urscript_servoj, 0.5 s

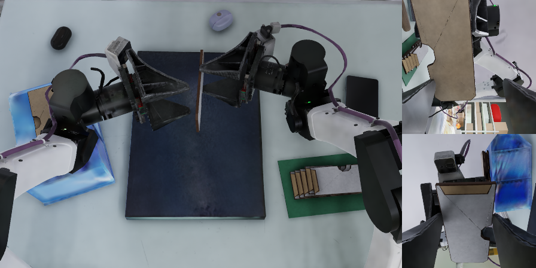R joints 19 117 65 45 -54 90, 408 -2 192, 30 95 -7, -11 -4 -99, 62. L joints -16 100 45 54 52 -89, 347 45 221, 38 -93 -1, 1 -1 100, 84. Camera -4 2 880, 39 1 -92, 2 -100 0
servoj([0.3252, 2.0396, 1.1351, 0.7849, -0.9395, 1.5778]) # right
rq_move(70) # right
servoj([-0.2790, 1.7475, 0.7859, 0.9354, 0.9083, -1.5620]) # left
rq_move(5) # left

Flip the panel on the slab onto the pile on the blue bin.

servoj([0.3245, 2.0095, 1.1349, 0.8324, -0.9725, 1.5817]) # right
rq_move(105) # right
servoj([-0.2855, 1.7574, 0.7810, 0.9418, 0.9120, -1.5720]) # left
